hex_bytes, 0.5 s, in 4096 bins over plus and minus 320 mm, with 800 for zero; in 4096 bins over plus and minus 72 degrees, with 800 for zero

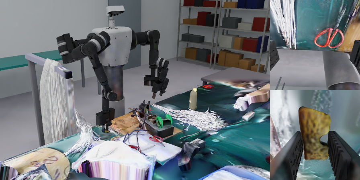R -206 883 1620, -6 100 5, -65 0 -76, 28. L 176 757 1942, -20 96 20, -70 1 -72, 80. Camera 894, 0 34 94, 100 0 0

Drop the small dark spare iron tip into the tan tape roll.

7F780380A8087F0806737800800800800800800000
